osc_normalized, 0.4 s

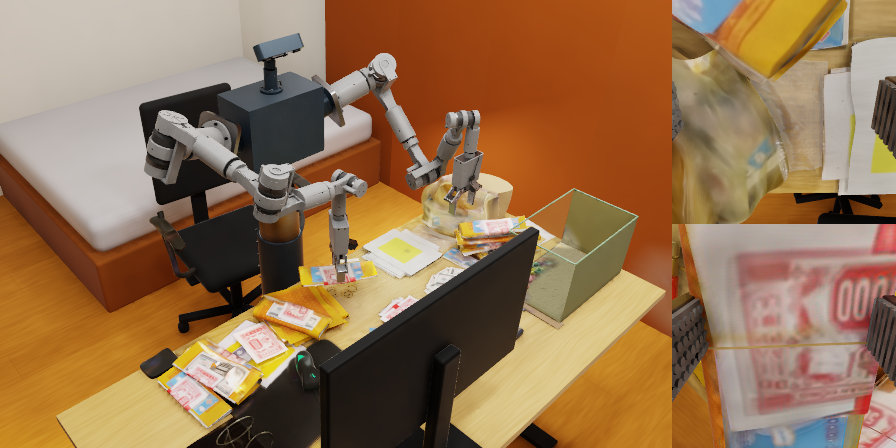R 308 -53 110, 0 0 -100, 84 -54 0, 66. L 373 425 161, -2 1 -100, -1 -100 -1, 81. Camera 1405 -1048 1299, -61 55 -56, 67 74 0

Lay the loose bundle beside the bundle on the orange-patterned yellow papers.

[-0.023, -0.035, -0.011, -0.007, 0.003, -0.030, -0.50, 0.000, 0.000, 0.000, 0.000, 0.000, 0.000, -1.00]
